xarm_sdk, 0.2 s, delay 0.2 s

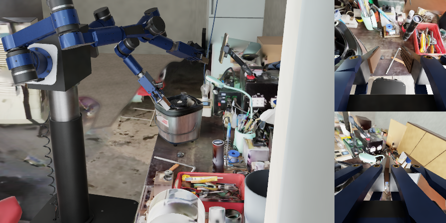R 616 27 515, 64 63 -44, 76 -60 25, 0. L 445 49 286, 64 5 -77, 13 -99 5, 42. Camera 857 -1698 969, -21 90 -37, 97 23 0
right.set_servo_cartesian([615.8, 26.9, 514.8, 150.5, -59.7, 77.6])
right.set_gripper_position(0)
left.set_servo_cartesian([445.4, 48.5, 285.9, 176.4, -39.9, 10.0])
left.set_gripper_position(470)

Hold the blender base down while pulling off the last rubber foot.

right.set_servo_cartesian([616.0, 26.8, 514.9, 150.5, -59.7, 77.5])
left.set_servo_cartesian([445.4, 55.9, 291.6, 175.8, -40.6, 11.5])
left.set_gripper_position(477)
